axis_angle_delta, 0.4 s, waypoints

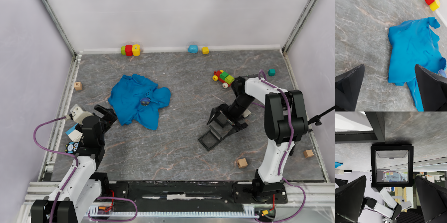R 246 -159 62, -34 43 -84, -79 -61 1, 85. L 289 320 99, 88 27 -38, 45 -73 52, 85. Camera -168 11 945, 50 4 -87, 1 -100 -4

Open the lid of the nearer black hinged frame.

right position: -0.7 0.4 -0.3; rotation: -0.81 -0.58 -0.13 13.8; gripper: 8.5
left position: 0.0 0.0 0.0
